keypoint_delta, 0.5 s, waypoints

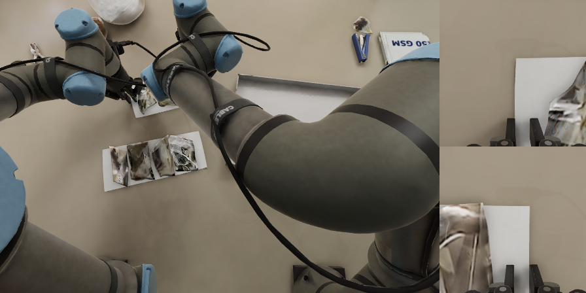R -71 678 430, 0 100 0, 97 0 26, 17. L -309 678 366, 0 100 -1, 96 0 26, 17. Camera 695, -1 96 28, 100 1 0

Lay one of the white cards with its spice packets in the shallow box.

R501501500516499505483499496 L500501499484499496516499505
